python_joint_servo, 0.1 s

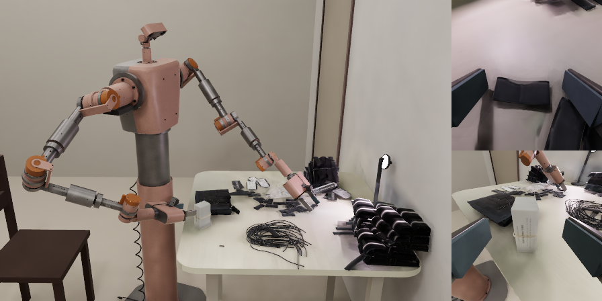R joints 105 -24 -138 -101 -23 -33 69, 321 -306 108, 41 88 -26, 91 -42 2, 72. L joints -132 -105 147 -24 16 26 -62, 772 90 17, 72 -17 -67, -23 -97 0, 77. Camera 990 -1676 917, -32 88 -34, 94 34 0
right.servo_j([1.834, -0.426, -2.409, -1.755, -0.404, -0.580, 1.208])
right.gripper.move(0.072)
left.servo_j([-2.305, -1.830, 2.573, -0.417, 0.275, 0.462, -1.076])
left.gripper.move(0.077)

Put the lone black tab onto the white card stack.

right.gripper.move(0.071)
left.servo_j([-2.304, -1.831, 2.571, -0.410, 0.286, 0.452, -1.089])
left.gripper.move(0.078)
